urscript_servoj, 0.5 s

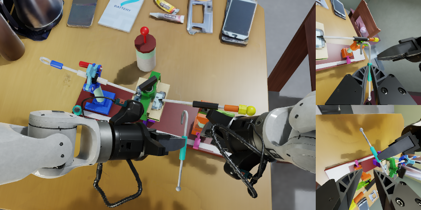R joints 50 -65 -72 -132 17 -1 1, 321 -42 189, 20 50 -84, 30 79 54, 29. L joints 14 -18 22 -127 -113 10 -4, 305 18 174, 25 -84 -48, -42 -54 73, 11. Camera 92 42 834, 40 4 -91, 11 -99 0
servoj([0.8802, -1.1264, -1.2621, -2.3089, 0.2928, -0.0185, 0.0136]) # right
rq_move(173) # right
servoj([0.2474, -0.3143, 0.3891, -2.2231, -1.9757, 0.1818, -0.0621]) # left
rq_move(225) # left

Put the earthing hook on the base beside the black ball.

servoj([0.8092, -1.0352, -1.4432, -2.3642, -0.2035, 0.1059, -0.2946]) # right
rq_move(170) # right
servoj([0.3226, -0.3436, 0.3525, -2.1954, -1.9589, 0.1374, -0.1065]) # left
rq_move(255) # left
